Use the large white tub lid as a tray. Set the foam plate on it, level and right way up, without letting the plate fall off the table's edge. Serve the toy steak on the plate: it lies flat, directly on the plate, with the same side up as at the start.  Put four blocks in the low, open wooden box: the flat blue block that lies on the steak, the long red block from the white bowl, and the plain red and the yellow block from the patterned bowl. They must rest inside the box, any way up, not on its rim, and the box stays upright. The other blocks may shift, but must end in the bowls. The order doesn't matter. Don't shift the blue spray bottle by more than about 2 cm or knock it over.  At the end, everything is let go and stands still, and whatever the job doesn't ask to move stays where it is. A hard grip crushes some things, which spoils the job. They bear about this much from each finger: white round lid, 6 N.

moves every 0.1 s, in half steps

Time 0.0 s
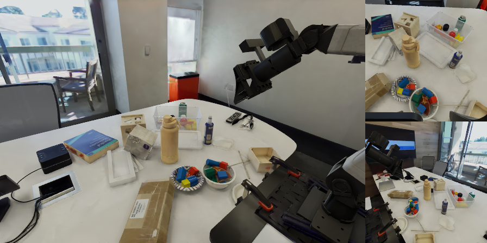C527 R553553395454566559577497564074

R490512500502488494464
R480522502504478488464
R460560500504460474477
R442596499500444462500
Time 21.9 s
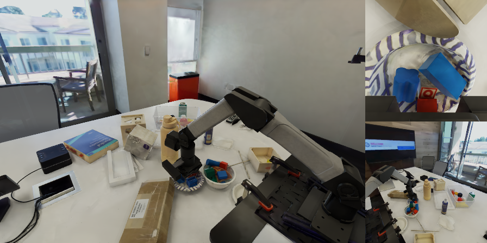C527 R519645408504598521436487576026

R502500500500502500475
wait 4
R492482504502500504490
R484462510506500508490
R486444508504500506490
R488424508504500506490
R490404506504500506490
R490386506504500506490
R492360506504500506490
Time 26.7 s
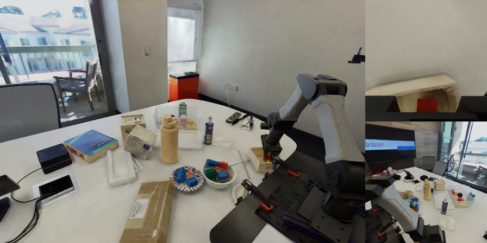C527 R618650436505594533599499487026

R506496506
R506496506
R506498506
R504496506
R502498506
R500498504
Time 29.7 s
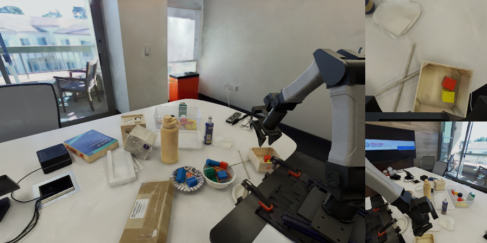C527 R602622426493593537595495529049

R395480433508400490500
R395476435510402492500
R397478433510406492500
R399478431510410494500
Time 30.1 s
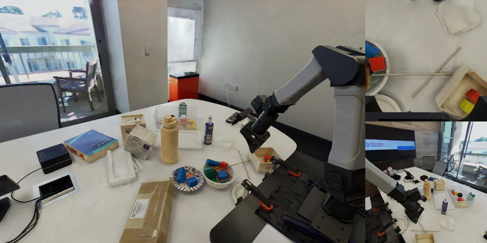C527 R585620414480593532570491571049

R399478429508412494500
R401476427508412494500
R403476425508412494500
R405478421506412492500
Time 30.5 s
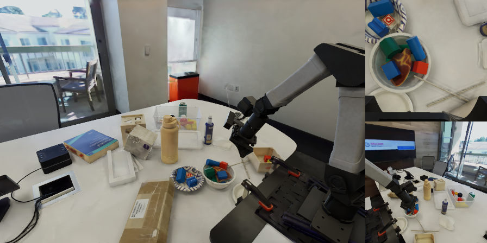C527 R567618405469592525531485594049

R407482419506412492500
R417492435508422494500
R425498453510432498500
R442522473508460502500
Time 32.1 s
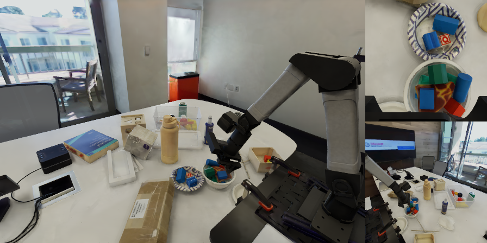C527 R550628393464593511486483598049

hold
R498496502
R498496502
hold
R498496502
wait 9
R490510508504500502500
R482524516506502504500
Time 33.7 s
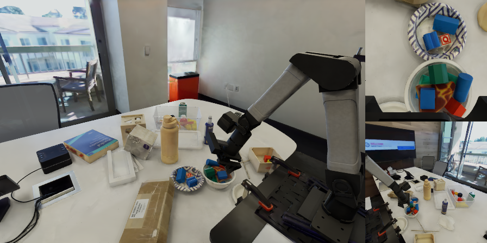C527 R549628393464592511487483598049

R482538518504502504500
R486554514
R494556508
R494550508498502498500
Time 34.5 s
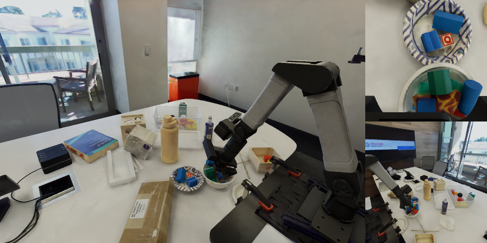C527 R547637394463592512487483598049

R500520502
R498518502
R500518502
R500518502
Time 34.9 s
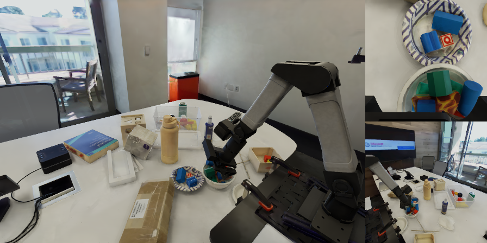C527 R547638394463592512487483598049

R502516500
R502510500
hold
hold
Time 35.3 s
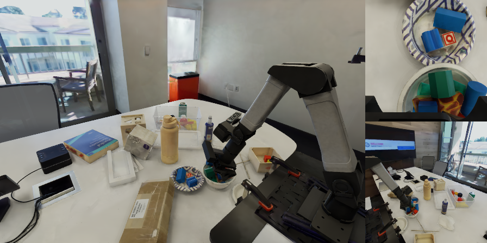C527 R547639394464593511488483598049

hold
R502500502500500498460
R502500500500500498460
R504500500500500498463
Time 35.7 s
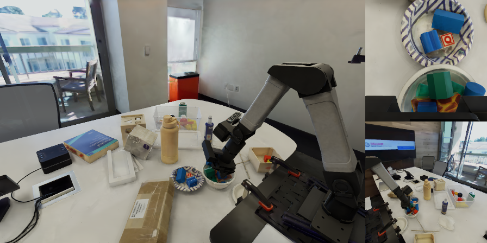C527 R547639395463592512488483598025

R504502498500500498475
R504502496498500498475
R504502496498500498475
R504502496
R504502496
R504502496
R504502496
R504502496
R504502496
R502502498
R502500498
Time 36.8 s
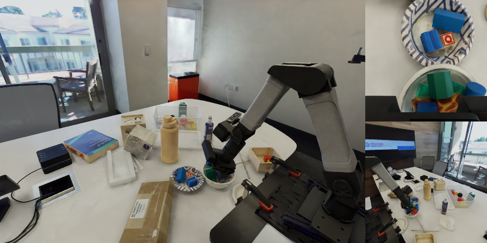C527 R547639394464593511488483598025

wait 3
R494484508504500504490
R486468516508500508490
R488448514510500508490
R490428512510500508490
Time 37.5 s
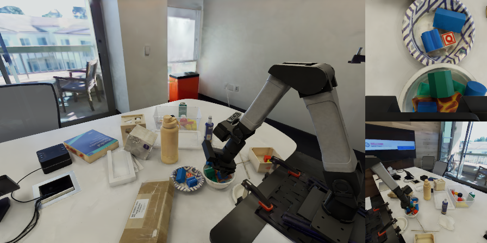C527 R547638394464593511488484598025

R490408512510500510490
R492402508510500508490
R508404508506500506490
R520406512
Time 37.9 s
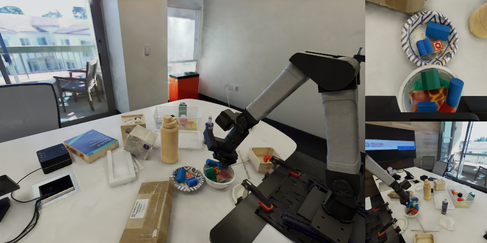C527 R546627395461591514488480597025

R548432533500528506490
R571456557498556510490
R597484573494576512490
R609498579492586514490
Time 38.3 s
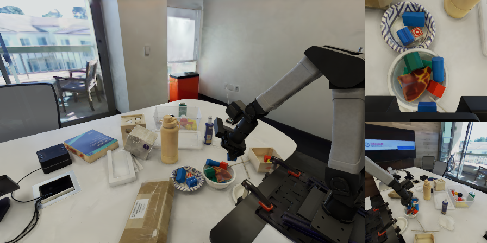C527 R559620403464591521515483598025

R613504579492590516490
R613510581494592516490
R609514583494590514490
R607512589496590514490
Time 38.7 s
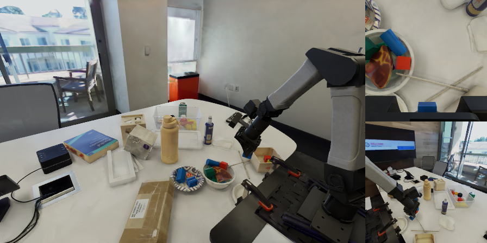C527 R579624413473592528559492581025

R605504597500590514490
R607500595502590514490
R607498595502586512490
R607498593504582512490
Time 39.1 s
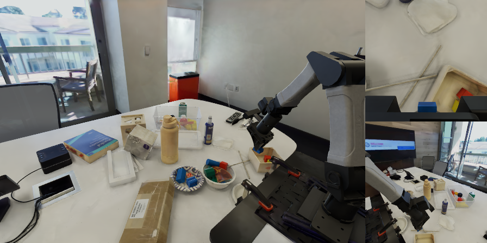C527 R595626425482592536586497551025

R591506587506566510490
R575514579510552508490
R543540558510528504490
R520562546512512502490
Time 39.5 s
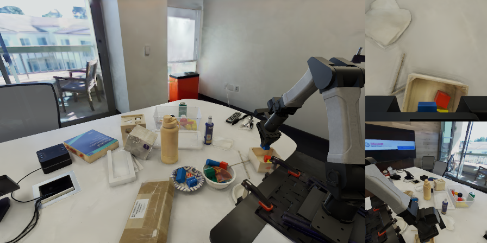C527 R610631437491591541597499523025

R498574536512502500490
R490574534512500502490
R486566536512500502490
R484558538514500502490
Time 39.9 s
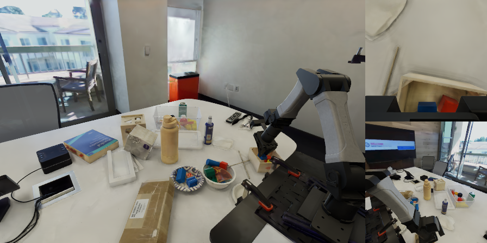C527 R609646436491592538597500523025

R488544536512500500490
R492534530510500500490
R496512530510502500490
R498498530512502500490
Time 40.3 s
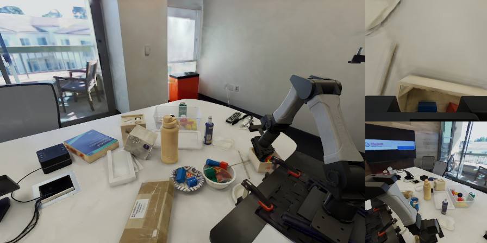C527 R608652436491593537597500523025

R500494528512502500490
R500494524510500500490
R498496522510500500490
R498496522510500500490
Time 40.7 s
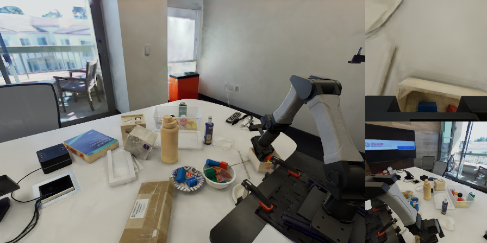C527 R608652437491592538597500523025

R500496520508500500490
R500496514506500500490
R500496508
R498498504
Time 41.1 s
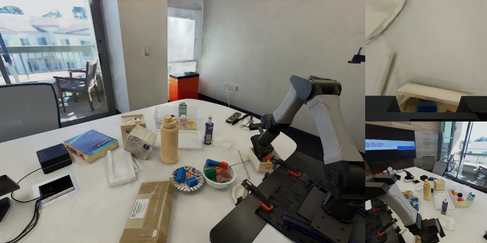C527 R608652439491591541597499523025

hold
hold
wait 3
R500500498500500500514
R500500498500500500513
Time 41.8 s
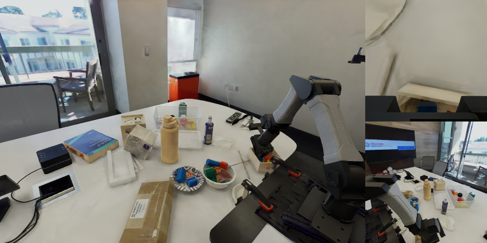C527 R607652439491590542597499523032

R500500498500500500513
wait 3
R500482510504500502500
R500462522510500502500
R506436516510500500500
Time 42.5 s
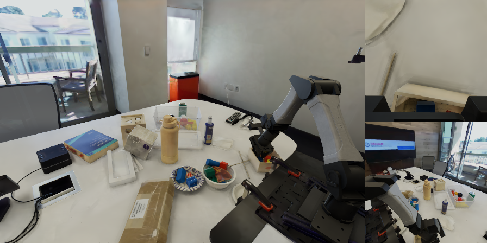C527 R608651440491590542597499523038

R512410508508502500500
R516374500508502500500
R518356490
R506362474
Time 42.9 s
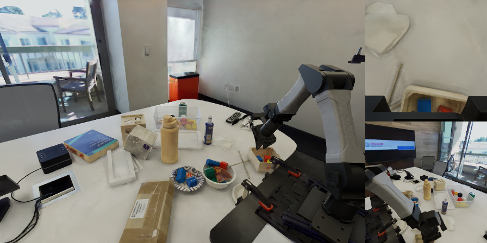C527 R608637442492588547597497523038

R496376458
R471428418490502480477
R451470385488506458477
R426508353485510444488
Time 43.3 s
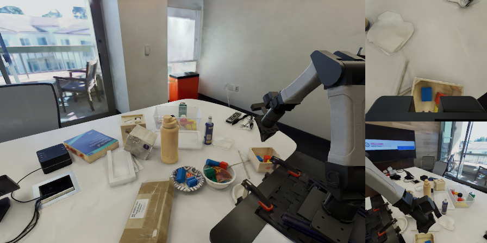C527 R602622433501588548596487523012

R422522347487514438509
R442514351493520432500
R462502356499526430500
R466492356501524430500
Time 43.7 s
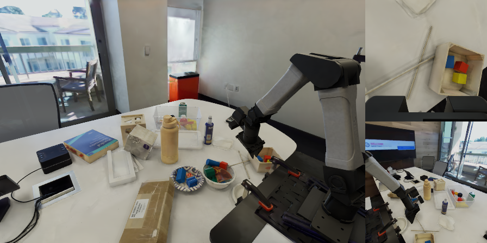C527 R585626409527586543588460526015

R464494350497518430500
R464496346493514428500
R460488352493510426500
R451478367497506430500
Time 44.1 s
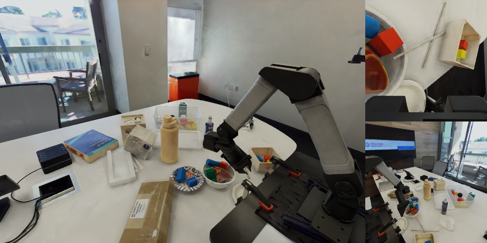C527 R571629387553574541570435529015

R441472379499504434500
R443494399501502446500
R447516417504500456500
R473544434502500476500
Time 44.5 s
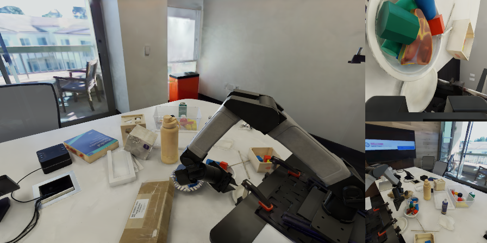C527 R556633373564562546553421531015

R489566448500502492500
R518554462496504494500
R526548472496504492500
R520530482496504496500
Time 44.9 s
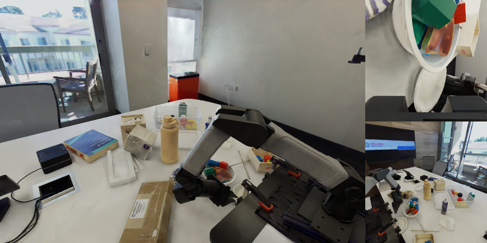C527 R556642366567557547548418531015

R514518488
R508506490
R506504492
R506502492
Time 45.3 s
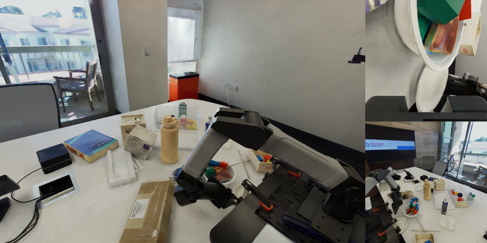C527 R557643366568557547548418531015

R506502492
R504502494
R502500496
hold
